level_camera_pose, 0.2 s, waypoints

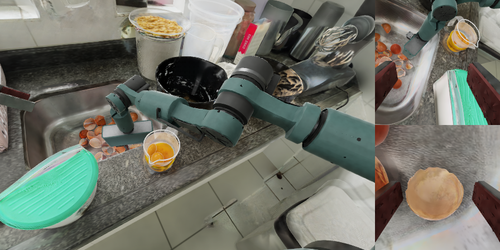R -92 610 364, 10 98 17, 97 -13 19, 58. L -261 280 242, 70 65 28, 63 -40 -66, 56. Base. Head -26 54. Camera 493, 14 77 62, 98 -18 0
R477653341510598517597487519058 L435570311570565528563460434056 B500500500 E500500

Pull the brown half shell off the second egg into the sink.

R477653341510598517597487519057 L435570311570565528563460434057
